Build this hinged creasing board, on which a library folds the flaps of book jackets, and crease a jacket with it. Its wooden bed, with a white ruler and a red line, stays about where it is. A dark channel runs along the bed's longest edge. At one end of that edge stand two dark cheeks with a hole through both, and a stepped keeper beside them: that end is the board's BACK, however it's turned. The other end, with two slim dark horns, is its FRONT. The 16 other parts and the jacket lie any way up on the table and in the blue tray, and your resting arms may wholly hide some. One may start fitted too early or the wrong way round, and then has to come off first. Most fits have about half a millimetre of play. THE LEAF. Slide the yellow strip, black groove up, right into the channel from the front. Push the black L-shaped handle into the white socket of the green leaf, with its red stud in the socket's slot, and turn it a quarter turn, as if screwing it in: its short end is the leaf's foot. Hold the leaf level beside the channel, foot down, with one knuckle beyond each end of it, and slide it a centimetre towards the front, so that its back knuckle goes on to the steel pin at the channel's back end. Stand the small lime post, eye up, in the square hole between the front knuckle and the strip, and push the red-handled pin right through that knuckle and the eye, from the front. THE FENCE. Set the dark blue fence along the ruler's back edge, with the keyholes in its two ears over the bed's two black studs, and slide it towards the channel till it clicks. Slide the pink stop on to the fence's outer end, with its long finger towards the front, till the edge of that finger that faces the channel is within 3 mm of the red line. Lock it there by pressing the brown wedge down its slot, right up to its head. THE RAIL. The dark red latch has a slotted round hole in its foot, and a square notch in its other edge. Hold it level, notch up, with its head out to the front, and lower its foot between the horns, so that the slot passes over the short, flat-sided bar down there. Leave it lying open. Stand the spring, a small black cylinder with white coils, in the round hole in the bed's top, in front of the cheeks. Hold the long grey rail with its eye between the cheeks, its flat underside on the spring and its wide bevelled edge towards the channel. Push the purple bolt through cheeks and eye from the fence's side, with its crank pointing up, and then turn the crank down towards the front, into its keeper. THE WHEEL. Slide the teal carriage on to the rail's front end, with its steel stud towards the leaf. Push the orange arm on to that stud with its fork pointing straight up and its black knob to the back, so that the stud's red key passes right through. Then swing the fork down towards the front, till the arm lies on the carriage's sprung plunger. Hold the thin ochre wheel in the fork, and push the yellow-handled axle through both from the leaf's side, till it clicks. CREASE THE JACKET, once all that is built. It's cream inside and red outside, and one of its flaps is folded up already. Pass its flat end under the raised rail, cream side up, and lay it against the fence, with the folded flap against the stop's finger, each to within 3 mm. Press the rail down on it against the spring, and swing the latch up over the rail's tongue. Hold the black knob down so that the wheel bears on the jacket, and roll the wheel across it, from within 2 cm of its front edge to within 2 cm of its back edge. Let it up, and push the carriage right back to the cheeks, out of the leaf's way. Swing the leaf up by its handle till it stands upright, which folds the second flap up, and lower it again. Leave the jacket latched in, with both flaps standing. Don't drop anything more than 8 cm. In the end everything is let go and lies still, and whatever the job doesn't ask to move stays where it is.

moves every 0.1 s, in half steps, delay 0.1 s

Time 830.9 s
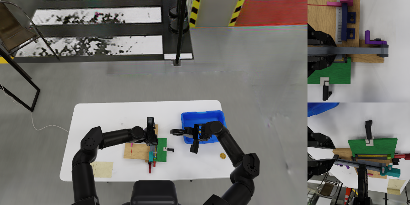C561 R524801364427564522434425503024e598729285 L489815351500599514600500498018e419716310

L502502483
L504502482
L504504485
L503504488e496512495
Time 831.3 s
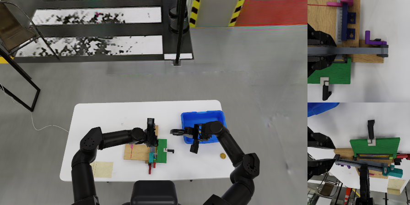C561 R524801364427564522434425503024e598729285 L489815349500599514600500498018e418716310

L502504489
L502504489
L502504489
L502504489
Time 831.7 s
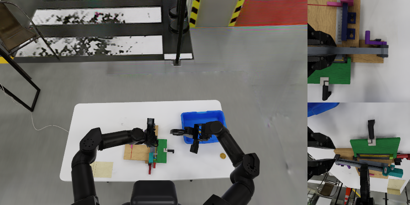C561 R524801364427564522434425503024e598729285 L489815349500599514600500498018e418717309

L502504489
L503504490
L503504490
L502504489
L502504489
L503504490
L503504490
L503504490
L502502496500500500514
L500500500500500500509
L500500500500500500507
L498498507
L498490507
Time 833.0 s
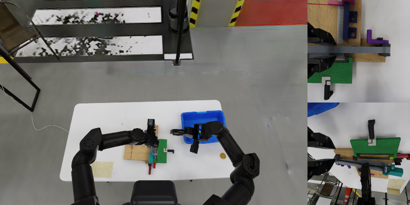C561 R524801364427564522434425503024e598729285 L490815348500599513600500498025e418717309

L496480505
L496466505
L498456507
L499452506
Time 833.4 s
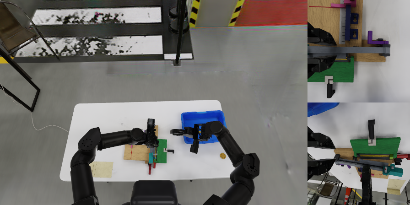C561 R524801364427564522434425503024e598729285 L490812347500599513600500498025e417716309

L499450506
L498456504
L498464507
L498480507
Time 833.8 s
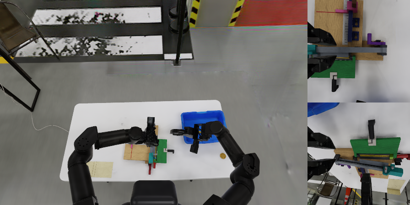C561 R524801364427564522434425503024e598729285 L490804346500599513600500498025e415712309

L497490510
L497494510
L497494510
L497494510
L497496510
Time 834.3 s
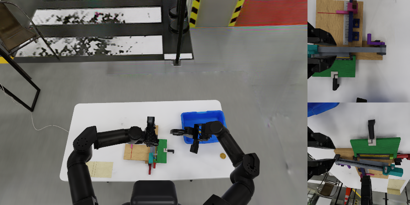C561 R524801364427564522434425503024e598729285 L490802346500599513600500498025e414711309

L496498508
L496498505
hold
hold
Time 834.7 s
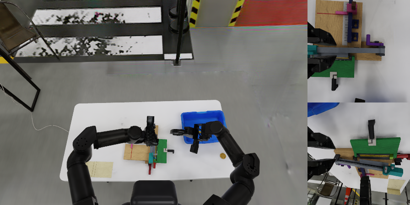C561 R524801364427564522434425503024e598729285 L490802346500599514600500498025e414711309

hold
hold
L500498480500500497474
L497494460500500493474
L498500414496502485482
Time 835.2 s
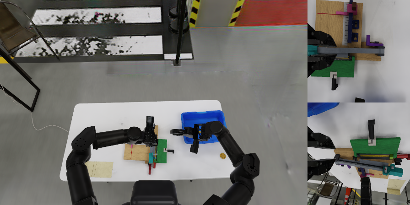C561 R524801364427564522434425503024e598729285 L489801345501599515600499499010e411712308

L499508383494500479500
L498514361495500476500
L498516358496500475500
L498528381496500478500
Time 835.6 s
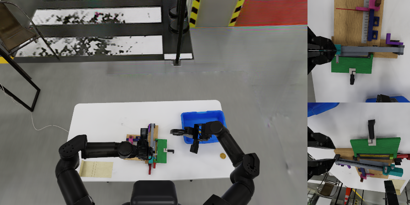C561 R524801364427564522434425503024e598729285 L489802324516598514599484500000e398716300

L500538407495500484500e459546449
L498534451497500492500e481536469
L501524479
L502510499
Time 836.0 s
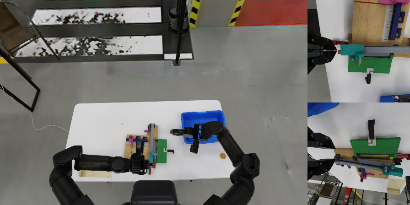C561 R524801364427564522434425503024e598729285 L488807310525596513597475501000e390722292

L500506497
L502504493
L502504493
L502502493
L501502494
L501502494
L500502497
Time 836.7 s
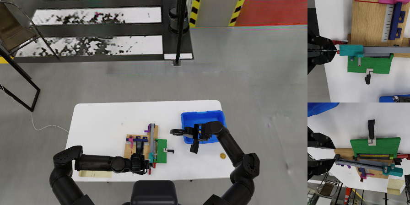C561 R524801364427564522434425503024e598729285 L488808311525596513597475501000e390723292

hold
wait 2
L499502506
L500502513
L500500513
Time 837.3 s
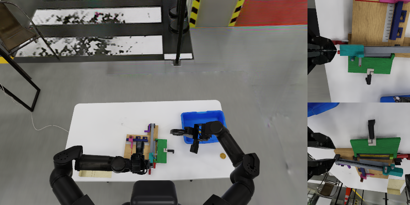C561 R524801364427564522434425503024e598729285 L488809311525596512597475500000e390723292

L501498514
L502498516
L502498519
L500498517
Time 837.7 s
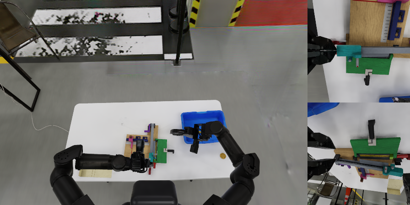C561 R524801364427564522434425503024e598729285 L488809313525596512597475500000e391722292

L502498516
L501496512
L500496507
L501496504
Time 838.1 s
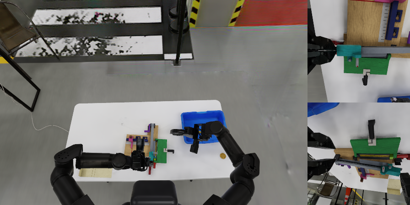C561 R524801364427564522434425503024e598729285 L489809314525596512597475500000e391722293

L501496504
L501496504
L501498504
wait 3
L500500507
L500502513
L501502514
L501502514
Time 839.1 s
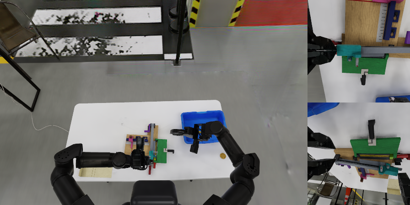C561 R524801364427564522434425503024e598729285 L489809316525596513597475501000e391722293

L502500516
L501500512
L500500510
L500502510
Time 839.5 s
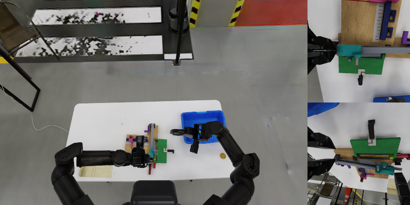C561 R524801364427564522434425503024e598729285 L489809319525596513597475501000e392721294

L502502509
hold
hold
hold
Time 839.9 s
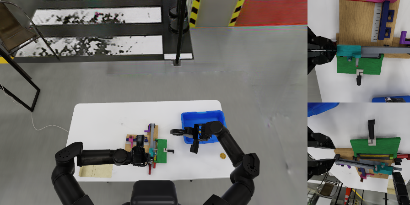C561 R524801364427564522434425503024e598729285 L489810320525596513597475501000e393721295

L501500504
L501502514
L500502520
L499502518
L499502516
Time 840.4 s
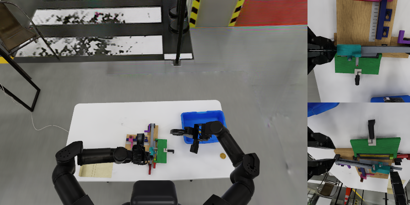C561 R524801364427564522434425503024e598729285 L489810323525596513597475500000e393721295

L500502513
L500502513
L500502513
L498502511
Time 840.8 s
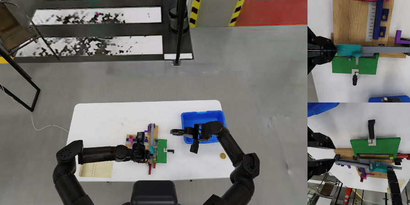C561 R524801364427564522434425503024e598729285 L489810325525596513597475500000e394720296

L499502508
L499502506
hold
hold
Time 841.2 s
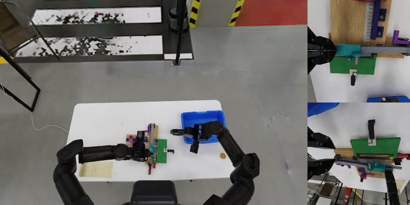C561 R524801364427564522434425503024e598729285 L489810327525596513597475500000e395720297

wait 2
L498496494
L499490488
L493474488
L491462492
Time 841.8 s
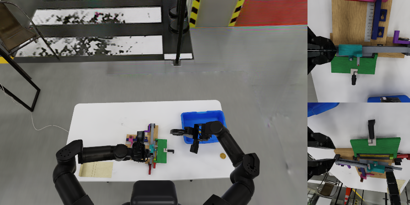C561 R524801364427564522434425503024e598729285 L489809325525596512597475500000e394720296

L489454498
L490454497
L490462497
L495472496
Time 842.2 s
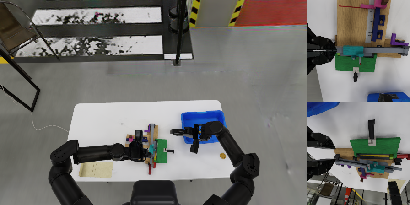C561 R524801364427564522434425503024e598729285 L486801324525596512597475501000e391716295

L496486498
L500494500
hold
hold
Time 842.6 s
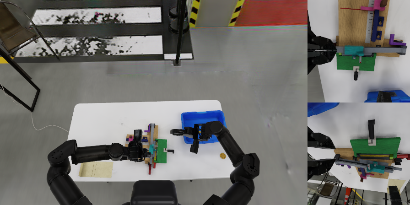C561 R524801364427564522434425503024e598729285 L486798324525596513597475501000e389715294

R510498513499510496521
R519498525497520490521
R543496540492536483516
R560496550489548478506
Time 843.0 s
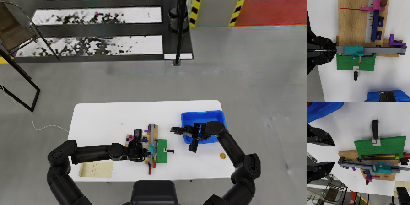C561 R527801369434569529431429512041e600729284 L486798324525596513597475501000e389715294

R570494540485552476500
R571494527481552479500
R570494512477552480500
R570496500474552482500
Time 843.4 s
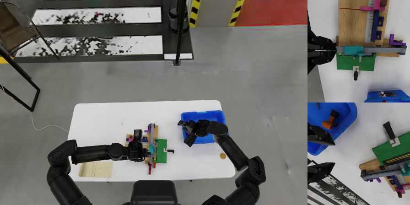C561 R542800377460583540431445547044e603729280 L486798324525596513597475501000e389715294

R564496484469548486500
R563500474466548485500
R548504474472540489500
R526508475475530494500
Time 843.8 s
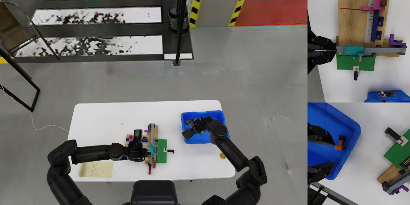C561 R556801373484594529449467579044e604729279 L486798324525596513597475501000e389715294

R512514489486516498500
R501516502
R501512502
R500508497
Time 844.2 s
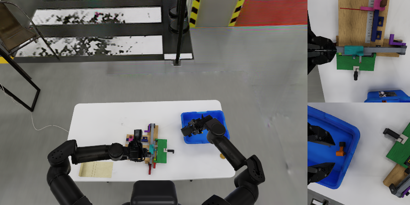C561 R559803372488597523457474586044e602730280 L486798324525596513597475501000e389715294

R500504497
R500504497
R500504497
R500504497
R500504497
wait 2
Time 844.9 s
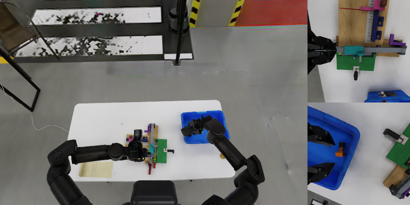C561 R559803371488597523456474586044e602730280 L486798324525596513597475501000e389715294

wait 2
R496524505
R494542509
R492546506
R495536506
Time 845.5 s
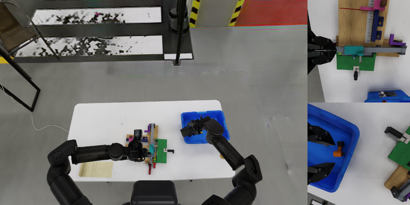C561 R558808373488597523456474586044e600732281 L486798324525596513597475501000e389715294

R496520505
R497518502
R498518504
R497518502
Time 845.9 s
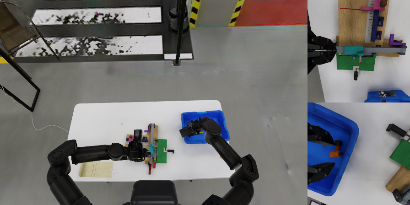C561 R557813374488597523456474586044e598734282 L486798324525596513597475501000e389715294

R497516502
R497514502
R497516502
R498516504
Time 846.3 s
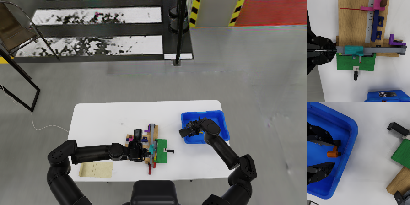C561 R557816374488597523456474586044e597735283 L486798324525596513597475501000e389715294

R497510502
hold
hold
hold
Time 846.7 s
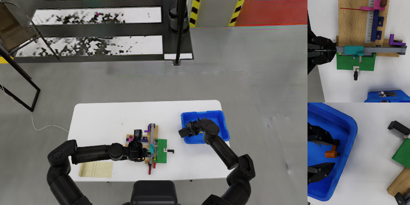C561 R557818375488597522456474586044e596735284 L486798324525596513597475501000e389715294

hold
R500498500500500500460
R500498500500500500460
R500498500500500500464
R500500500500500500483
